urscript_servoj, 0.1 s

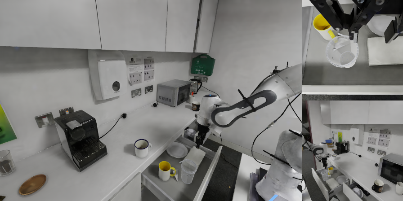R joints 5 -16 6 -150 10 135 6, 405 93 65, -1 9 -100, -2 -100 -9, 51. Camera 247 785 628, 60 -71 -37, -76 -65 1
servoj([0.0904, -0.2730, 0.1006, -2.6215, 0.1740, 2.3507, 0.0980])
rq_move(108)

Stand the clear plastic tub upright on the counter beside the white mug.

servoj([0.1088, -0.1724, 0.1170, -2.6142, 0.1997, 2.4633, 0.1062])
rq_move(109)
